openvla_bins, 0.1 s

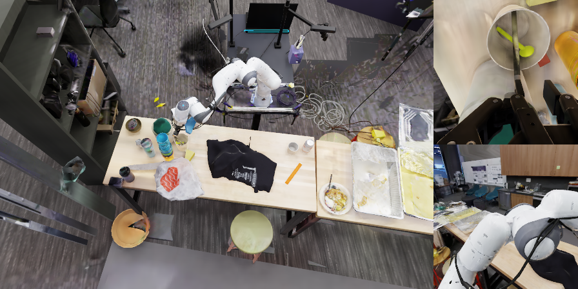R -273 -86 1940, -22 43 88, -31 82 -48, 29. Camera 1897, 0 -47 -88

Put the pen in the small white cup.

129 129 128 128 129 128 84
